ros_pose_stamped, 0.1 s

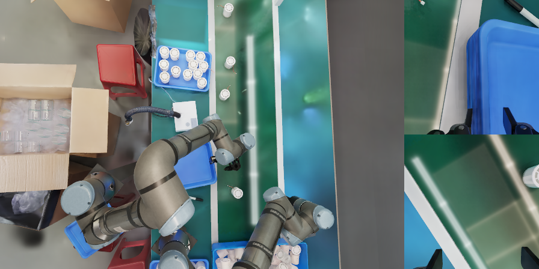R 506 -529 216, 0 0 -100, -17 99 0, 87. L 444 -154 85, -50 6 -87, -68 60 43, 37. Camera 377 51 1242, 12 -5 -99, 62 -78 12
right_pose: {position: {x: 0.5064, y: -0.5287, z: 0.2159}, orientation: {x: 0.083, y: -0.997, z: -0.001, w: 0.000}}
right_gripper: {position: 0.0873}
left_pose: {position: {x: 0.4438, y: -0.1536, z: 0.0853}, orientation: {x: 0.425, y: -0.868, z: -0.141, w: 0.217}}
left_gripper: {position: 0.0366}

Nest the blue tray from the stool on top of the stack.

right_pose: {position: {x: 0.5064, y: -0.5286, z: 0.2159}, orientation: {x: 0.083, y: -0.997, z: -0.001, w: 0.000}}
right_gripper: {position: 0.0872}
left_pose: {position: {x: 0.4519, y: -0.1540, z: 0.1021}, orientation: {x: 0.425, y: -0.868, z: -0.139, w: 0.216}}
left_gripper: {position: 0.0363}
